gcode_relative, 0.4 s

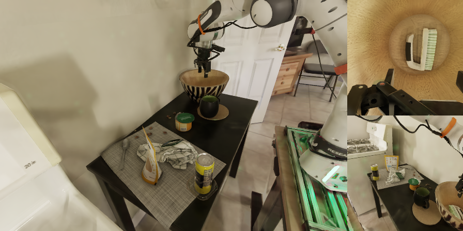R 572 -434 162, 2 -1 -100, -64 77 -2, 88. Camera 306 577 549, 36 -75 -55, -91 -40 -5

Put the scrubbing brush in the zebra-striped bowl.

G91 G1 X0.0 Y-0.3 Z23.0 A0.0 B0.0 C0.0 S88.4
